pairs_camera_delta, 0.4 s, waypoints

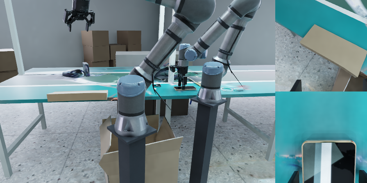R 331 -28 1424, 0 95 31, -9 -31 95, 87. L -303 -311 961, -29 71 64, 79 -20 58, 88. Camera 432, 1 -95 -31

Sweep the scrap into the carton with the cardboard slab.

R: position x=-3 y=-27 z=-11 rotation rx=+0.9 ry=-0.3 rz=+0.9 grip=+1
